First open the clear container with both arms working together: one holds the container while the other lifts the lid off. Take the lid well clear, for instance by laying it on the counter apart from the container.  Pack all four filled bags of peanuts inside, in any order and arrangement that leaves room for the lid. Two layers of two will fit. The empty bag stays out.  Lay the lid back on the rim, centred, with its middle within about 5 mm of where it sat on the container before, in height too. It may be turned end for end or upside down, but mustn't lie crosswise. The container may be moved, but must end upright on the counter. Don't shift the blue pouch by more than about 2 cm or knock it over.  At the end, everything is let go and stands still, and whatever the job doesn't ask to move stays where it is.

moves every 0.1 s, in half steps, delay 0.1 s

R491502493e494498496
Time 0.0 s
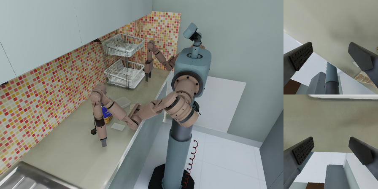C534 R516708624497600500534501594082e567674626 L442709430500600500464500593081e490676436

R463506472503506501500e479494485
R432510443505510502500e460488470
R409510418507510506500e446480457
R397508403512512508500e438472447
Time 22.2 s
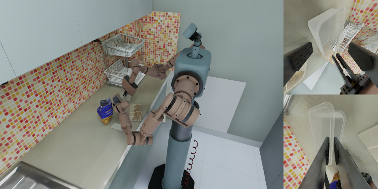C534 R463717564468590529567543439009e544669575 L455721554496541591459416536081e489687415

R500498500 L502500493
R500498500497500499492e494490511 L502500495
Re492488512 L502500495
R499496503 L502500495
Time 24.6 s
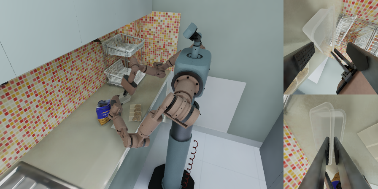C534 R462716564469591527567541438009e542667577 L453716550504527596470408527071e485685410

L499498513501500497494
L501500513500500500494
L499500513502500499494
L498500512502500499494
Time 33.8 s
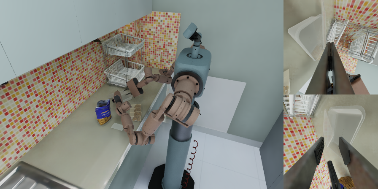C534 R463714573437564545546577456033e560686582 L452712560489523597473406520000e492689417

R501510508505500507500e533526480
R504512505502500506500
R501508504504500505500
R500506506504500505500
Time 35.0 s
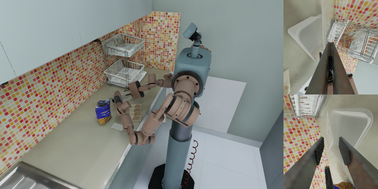C534 R463717576430552549538585463033e573694578 L452712560489523597473406520000e492689417

R501506504501500504500
R500504504
R500504504503500503500e519508484
R501504504e522510479
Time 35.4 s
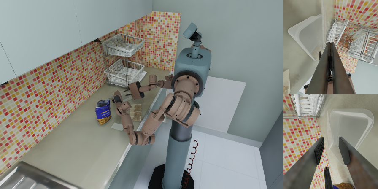C534 R462717577429550549535586464033e575696577 L452712560489523597473406520000e492689417

R504508500501500504500
R501504502
hold
hold
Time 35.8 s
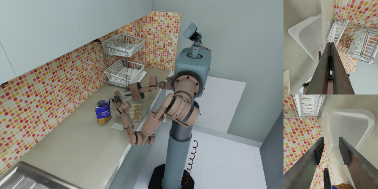C534 R463718577428548550533587465033e578697574 L452712560489523597473406520000e492689417

hold
R495504504
R492506507
R490508508
R490506506e502502484
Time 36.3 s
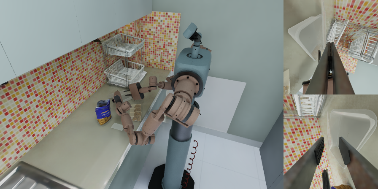C534 R462719578428548550533588465033e578697575 L452712560489523597473406520000e492689417

R490504506e505502479
R493506505
R493506505
R495506504
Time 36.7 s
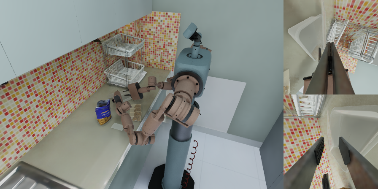C534 R460720579427547550533588465033e579697573 L452712560489523597473406520000e492689417

R495504504
R495502504e502500484
R495502504e503502481
R496504501
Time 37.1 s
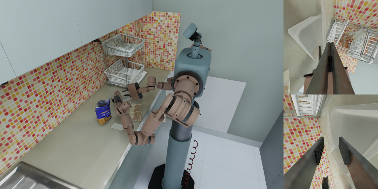C534 R459720580427547550533588465033e579697572 L452712560489523597473406520000e492689417

R496504501
R496502501
R497502503
R497502503
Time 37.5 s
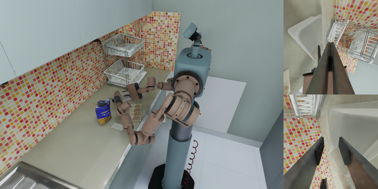C534 R458721580428548550534587465033e579697571 L452712560489523597473406520000e492689417

R495502504e502500488
R494502502e501500487
R498504501
R496502501
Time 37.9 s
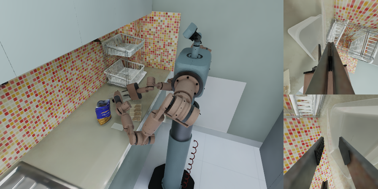C534 R457722581427547550533588465033e579697570 L452712560489523597473406520000e492689417

R497502503
R497502503
hold
hold
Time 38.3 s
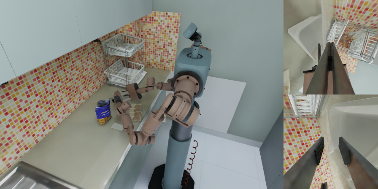C534 R457722581428548550533588465033e579697570 L452712560489523597473406520000e492689417

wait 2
R496492501500500500495
R495486504500500500495
R494482507500500500495
R494480507500500500495
